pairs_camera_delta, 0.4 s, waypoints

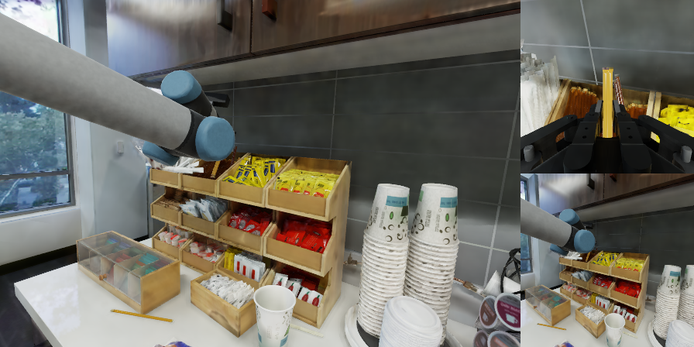R -120 -96 800, 17 30 94, 96 17 -23, 11. Camera 442, 4 -99 -15

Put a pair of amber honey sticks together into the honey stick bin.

position x=+1 y=+25 z=+20 rotation rx=-6.8 ry=-0.3 rz=+2.5 grip=-11
